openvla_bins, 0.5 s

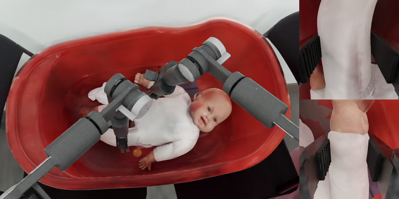R 11 -47 1121, -23 6 97, 35 -93 14, 31. L -80 117 1101, -1 45 89, -1 -89 45, 50. Camera 1104, 0 -41 -91

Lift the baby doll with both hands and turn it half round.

132 119 112 124 137 131 69 127 116 112 129 130 135 35
